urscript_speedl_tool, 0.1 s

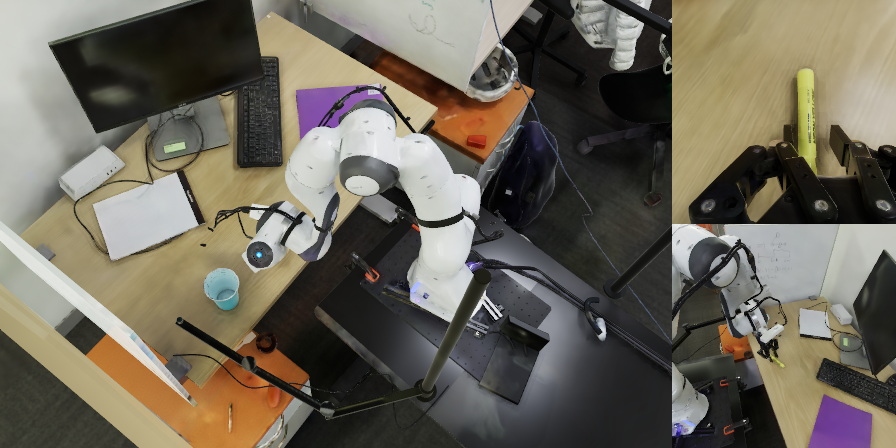R -150 1711 850, 10 82 57, 98 0 -18, 41. Camera 1733, 0 89 46, 100 0 0

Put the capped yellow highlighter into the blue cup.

speedl(in_tool([-0.003, 0.002, 0.002, 0.00, 0.00, 0.00]), a=5)
rq_move(252)
